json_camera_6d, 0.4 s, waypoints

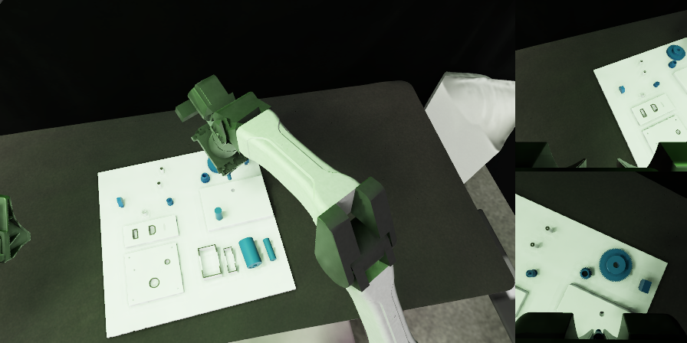R -63 -1 834, -26 18 95, 79 -53 31, 9. L -405 110 656, 13 -21 97, 99 12 -10, 35. Camera 827, 0 -51 -86
{"right": {"position": [-0.063, -0.001, 0.834], "rotation": [-0.560, -0.829, 0.005, 0.787, -0.530, 0.315], "gripper": 0.009}, "left": {"position": [-0.405, 0.110, 0.656], "rotation": [0.095, -0.970, -0.224, 0.987, 0.121, -0.105], "gripper": 0.035}}

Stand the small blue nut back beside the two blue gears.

{"right": {"position": [-0.060, 0.016, 0.870], "rotation": [-0.563, -0.825, 0.050, 0.794, -0.522, 0.312], "gripper": 0.000}, "left": {"position": [-0.405, 0.110, 0.656], "rotation": [0.094, -0.970, -0.222, 0.987, 0.120, -0.106], "gripper": 0.034}}
